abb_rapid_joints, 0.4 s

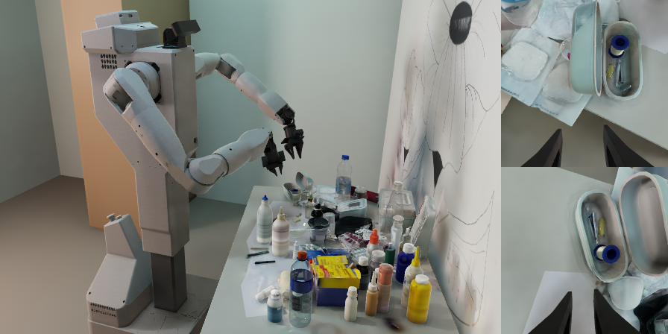R joints -47 -13 77 95 18 -48 55, 452 246 138, 15 44 -89, 89 32 31, 18. L joints 34 89 -66 -101 51 12 32, 479 454 152, 39 -48 -79, -79 -62 -2, 34. Camera 1026 -1645 886, -33 88 -34, 94 35 0
T_ROB_R: MoveAbsJ [-46.6,-12.7,76.5,95.2,18.0,-47.8,55.3], vmax, fine, tool0;
T_ROB_R: g_MoveTo 17.9;
T_ROB_L: MoveAbsJ [34.1,89.0,-65.8,-101.2,51.5,12.2,32.2], vmax, fine, tool0;
T_ROB_L: g_MoveTo 33.7;

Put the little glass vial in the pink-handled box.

T_ROB_R: MoveAbsJ [-37.3,-26.2,68.0,110.0,19.7,-50.7,53.6], vmax, fine, tool0;
T_ROB_R: g_MoveTo 27.9;
T_ROB_L: MoveAbsJ [32.6,87.5,-67.2,-111.9,60.7,17.4,12.2], vmax, fine, tool0;
T_ROB_L: g_MoveTo 34.8;
